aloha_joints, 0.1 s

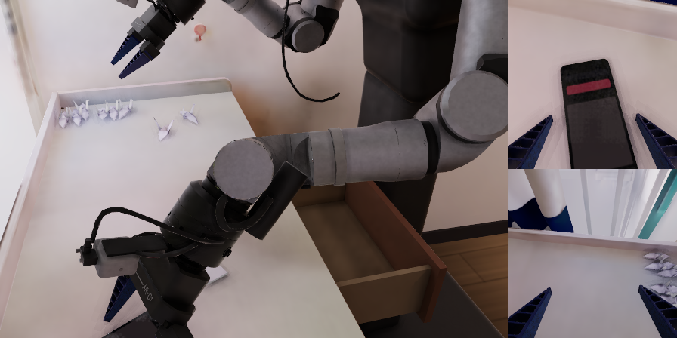R joints -27 -10 -7 -114 -15 80 -92, 533 -204 189, 79 15 -60, 17 -99 -3, 103. L joints -29 37 -17 -73 -166 -49 -132, 554 378 25, 67 20 -71, 29 -96 0, 103. Camera 478 771 516, -21 -82 -53, -97 24 0
[-0.514, 0.651, -0.304, -1.280, -2.906, -0.861, -2.306, 0.99, -0.476, -0.170, -0.122, -1.985, -0.257, 1.389, -1.605, 1.00]

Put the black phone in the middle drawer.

[-0.534, 0.647, -0.315, -1.229, -2.901, -0.831, -2.301, 1.00, -0.476, -0.170, -0.122, -1.985, -0.257, 1.389, -1.605, 1.00]
